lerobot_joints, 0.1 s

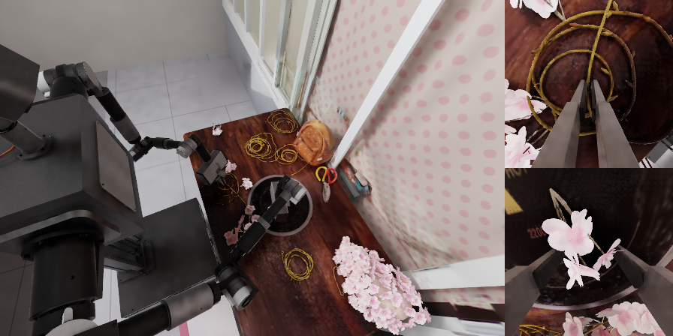R joints 144 -92 -116 -55 20 106 41, 556 -159 16, -1 0 -100, -29 -96 1, 55. L joints -91 -95 145 -114 2 99 -2, 380 79 20, 21 -28 -94, -79 -61 1, 4. Camera 315 -433 971, 21 48 -85, 92 -40 0
{"right_j1.pos": 143.5, "right_j2.pos": -92.1, "right_j3.pos": -116.1, "right_j4.pos": -55.2, "right_j5.pos": 20.2, "right_j6.pos": 105.9, "right_j7.pos": 40.8, "right_grip.pos": 67, "left_j1.pos": -91.4, "left_j2.pos": -94.9, "left_j3.pos": 145.2, "left_j4.pos": -114.1, "left_j5.pos": 2.4, "left_j6.pos": 98.7, "left_j7.pos": -2.0, "left_grip.pos": 5}

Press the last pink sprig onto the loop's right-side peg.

{"right_j1.pos": 143.7, "right_j2.pos": -92.1, "right_j3.pos": -115.9, "right_j4.pos": -55.5, "right_j5.pos": 20.2, "right_j6.pos": 106.5, "right_j7.pos": 40.9, "right_grip.pos": 56, "left_j1.pos": -91.6, "left_j2.pos": -94.8, "left_j3.pos": 145.0, "left_j4.pos": -113.9, "left_j5.pos": 2.5, "left_j6.pos": 98.5, "left_j7.pos": -1.9, "left_grip.pos": 0}
